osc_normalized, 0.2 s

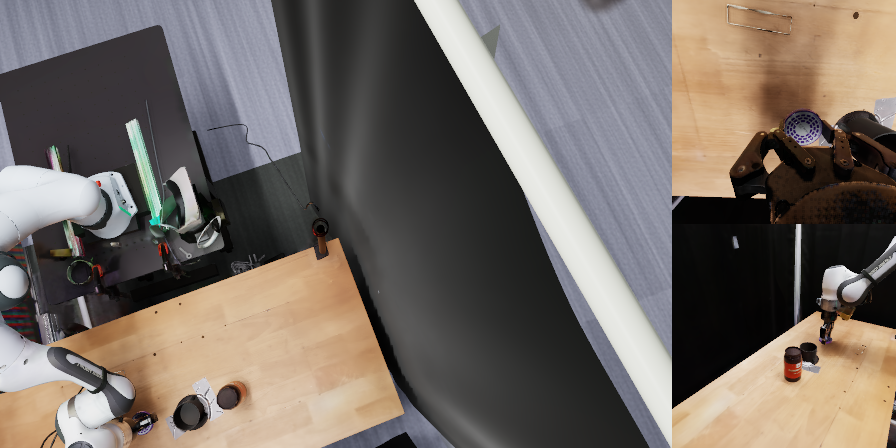R 645 -25 46, -2 1 -100, -13 99 1, 66. Camera 543 613 1545, -20 6 -98, 29 96 0

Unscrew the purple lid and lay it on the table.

[0.000, -0.003, -0.050, -0.001, -0.004, -0.024, 0.42]
